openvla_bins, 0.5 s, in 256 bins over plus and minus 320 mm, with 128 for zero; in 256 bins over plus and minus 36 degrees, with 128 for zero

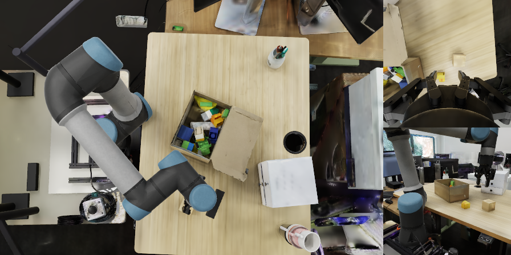R -2 234 1272, -12 13 98, -40 90 -17, 59. Camera 1436, 0 -16 -99

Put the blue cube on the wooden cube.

124 75 137 115 123 127 177
